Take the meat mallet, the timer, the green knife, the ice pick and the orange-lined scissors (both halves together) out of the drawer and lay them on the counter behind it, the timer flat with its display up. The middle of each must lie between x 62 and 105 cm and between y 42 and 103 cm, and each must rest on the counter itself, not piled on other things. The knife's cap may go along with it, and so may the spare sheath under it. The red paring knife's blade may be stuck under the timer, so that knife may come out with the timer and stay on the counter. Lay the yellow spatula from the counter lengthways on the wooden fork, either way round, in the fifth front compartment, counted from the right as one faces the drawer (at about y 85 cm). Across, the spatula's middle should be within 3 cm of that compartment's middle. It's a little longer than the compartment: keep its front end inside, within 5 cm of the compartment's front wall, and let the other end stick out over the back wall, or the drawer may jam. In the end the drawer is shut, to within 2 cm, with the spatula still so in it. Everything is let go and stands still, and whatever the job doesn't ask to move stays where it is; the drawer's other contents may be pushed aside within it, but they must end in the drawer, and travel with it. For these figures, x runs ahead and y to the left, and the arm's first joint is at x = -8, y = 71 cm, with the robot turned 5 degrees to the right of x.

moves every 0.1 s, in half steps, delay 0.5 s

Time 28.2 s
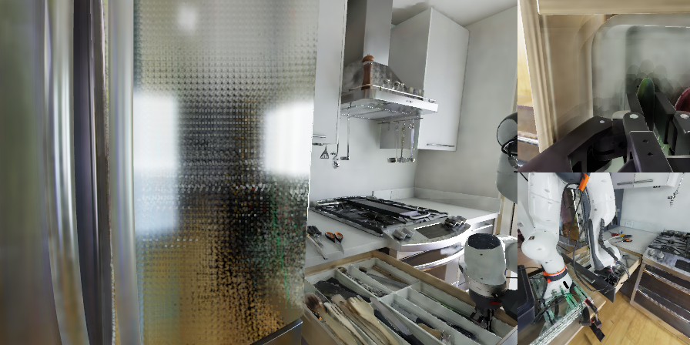C504 R697639418531594515414534461016e677476374

R497484493
R494468490
R488452487
R482434488499500503490
R468404496500498506490
R456378499501498513490
R445356499502496516490
R441342494503494518490
R441338488503494518490e464434255
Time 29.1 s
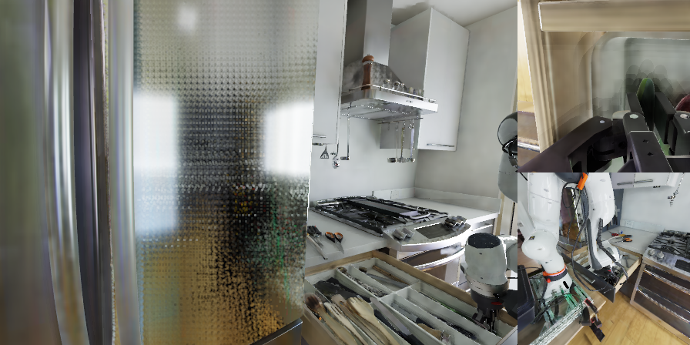C504 R698639415531594513414534462016e676475372

R452368488505492511490e472452295
R446368485503492514490e484468293
R457402490506492510490
R469428498508494508490
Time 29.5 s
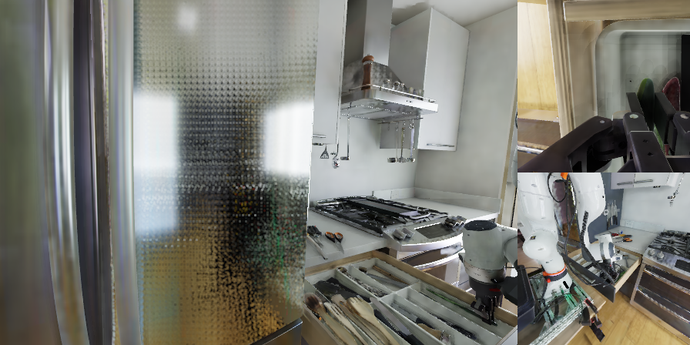C504 R695628415527596508412528462016e674468360

R482454503508494503490
R488468507507496501490
R492474512507498501490
R492474516507498501490
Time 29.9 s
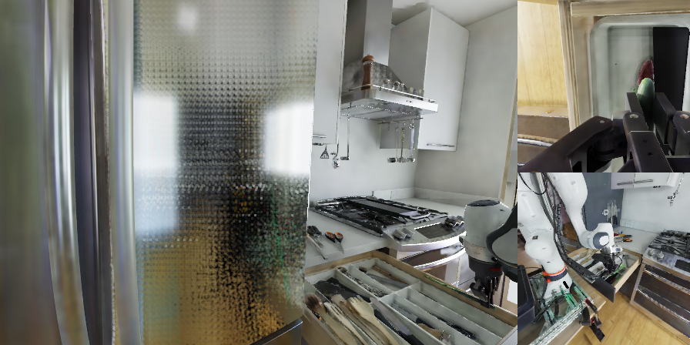C504 R690613413521598505410521461016e670461339

R493476516507498501490
R496482510506498500490
R500488504
hold
